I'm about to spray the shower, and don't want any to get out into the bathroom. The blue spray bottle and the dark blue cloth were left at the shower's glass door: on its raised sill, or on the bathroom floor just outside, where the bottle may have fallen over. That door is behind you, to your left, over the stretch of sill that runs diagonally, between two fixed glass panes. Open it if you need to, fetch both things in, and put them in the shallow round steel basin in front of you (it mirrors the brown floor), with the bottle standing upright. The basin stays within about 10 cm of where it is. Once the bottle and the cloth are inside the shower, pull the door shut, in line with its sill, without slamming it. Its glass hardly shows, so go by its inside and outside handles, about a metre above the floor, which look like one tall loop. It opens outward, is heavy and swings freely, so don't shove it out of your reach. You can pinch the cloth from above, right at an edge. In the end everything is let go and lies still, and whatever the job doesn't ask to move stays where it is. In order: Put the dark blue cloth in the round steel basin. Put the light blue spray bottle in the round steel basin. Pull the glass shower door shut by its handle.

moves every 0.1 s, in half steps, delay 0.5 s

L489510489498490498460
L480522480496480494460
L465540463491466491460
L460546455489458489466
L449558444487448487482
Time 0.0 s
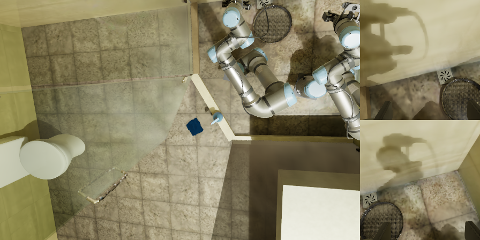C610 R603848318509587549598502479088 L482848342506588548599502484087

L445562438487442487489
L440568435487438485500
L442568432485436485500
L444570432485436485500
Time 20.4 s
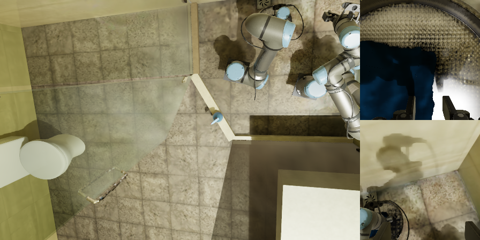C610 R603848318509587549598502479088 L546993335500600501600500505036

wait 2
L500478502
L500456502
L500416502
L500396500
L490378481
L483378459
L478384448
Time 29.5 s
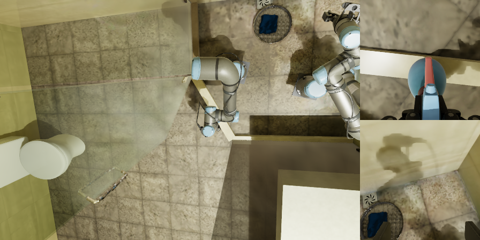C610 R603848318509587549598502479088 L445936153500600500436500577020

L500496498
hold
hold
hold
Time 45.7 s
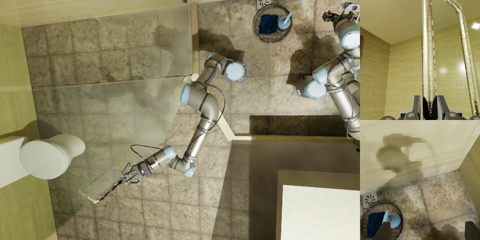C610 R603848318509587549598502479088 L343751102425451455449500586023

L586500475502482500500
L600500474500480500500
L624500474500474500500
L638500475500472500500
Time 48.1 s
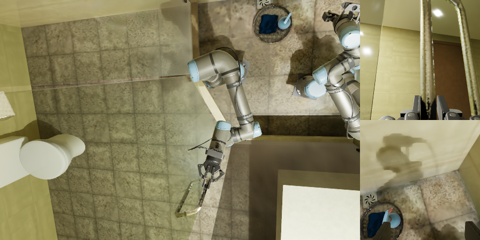C610 R603848318509587549598502479088 L463751114483452414402500519023

L521502512
L517500513500496500500
L511502507
L509502507
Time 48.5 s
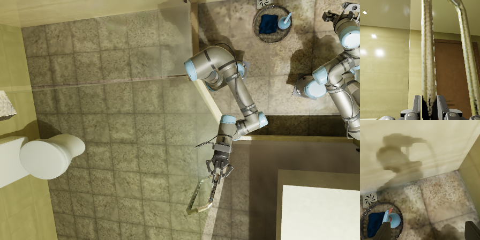C610 R603848318509587549598502479088 L473751121490452413401500512023

L504502502
hold
hold
hold
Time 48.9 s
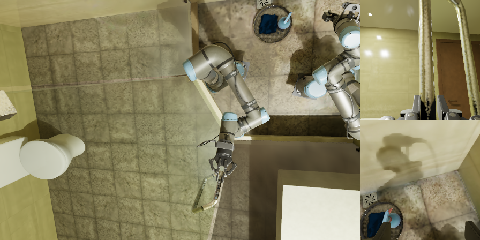C610 R603848318509587549598502479088 L475751123492452412400500509023

L500502500500498500521
L500502500500498500521
L500502500502498500520
L500500500502500500507
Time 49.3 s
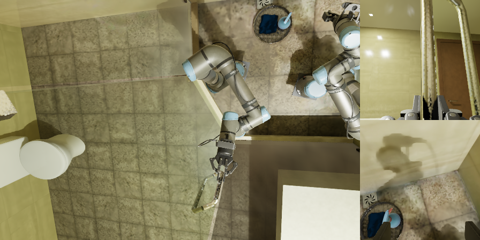C610 R603848318509587549598502479088 L476751123492452412400500509023

hold
hold
hold
hold
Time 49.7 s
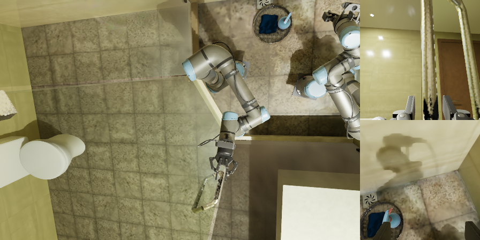C610 R603848318509587549598502479088 L476752123493453412400500509044

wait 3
L501504510496500500500
L502508520494500500500
L505516532490498501500
L505520538490496501500
L506524548486496501500
L506526554486496501500
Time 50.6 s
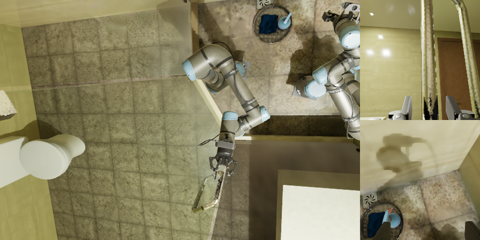C610 R603848318509587549598502479088 L476751123493453412400500508044

L506526554486496501500
L504524550488496501500
L503520542488498501540
L503518536490498501540
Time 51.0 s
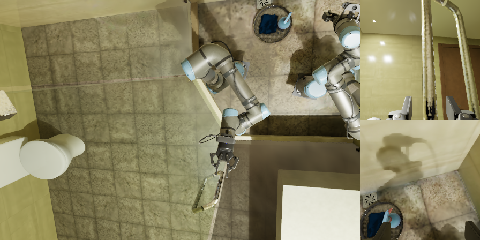C610 R603848318509587549598502479088 L477755130494447416400500507044

L504516528492498501540
L502514524494498500529
L503508514496500500516
L500504506
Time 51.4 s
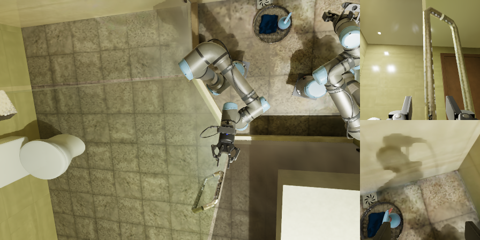C610 R603848318509587549598502479088 L478759139496440420400500504045

hold
hold
hold
hold
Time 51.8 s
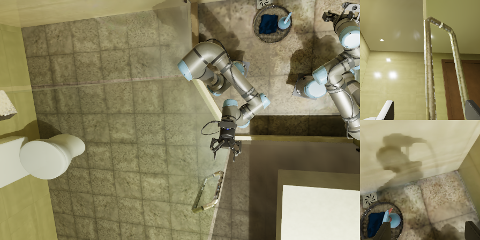C610 R603848318509587549598502479088 L478761144497436423400500503087

hold
hold
hold
hold
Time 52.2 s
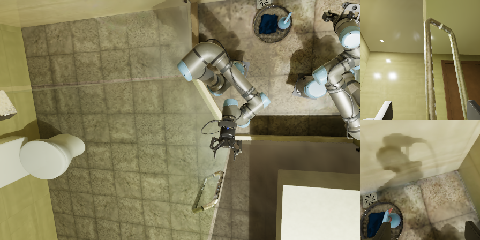C610 R603848318509587549598502479088 L478761144497436423400500504087

hold
hold
hold
hold
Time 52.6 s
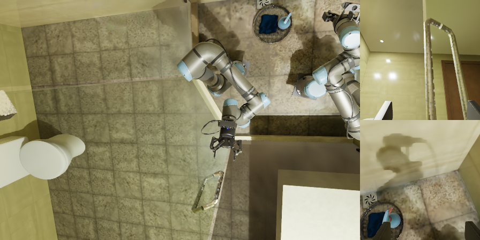C610 R603848318509587549598502479088 L478761144497436423400500504087

hold
hold
hold
hold
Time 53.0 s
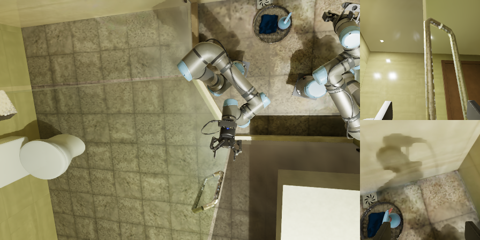C610 R603848318509587549598502479088 L478761144497436423400500504087

done
